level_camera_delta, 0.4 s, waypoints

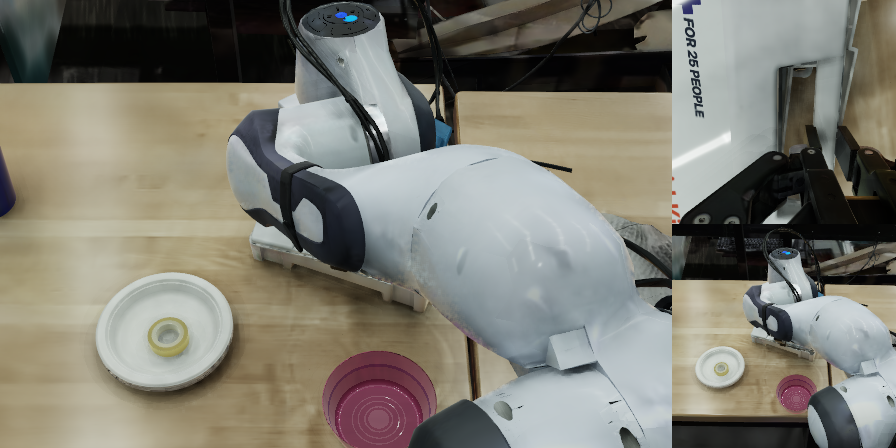R -4 847 655, 0 100 0, -29 0 -96, 18. Camera 900, -1 77 64, 100 1 0

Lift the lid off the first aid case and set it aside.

R500416500500500500482
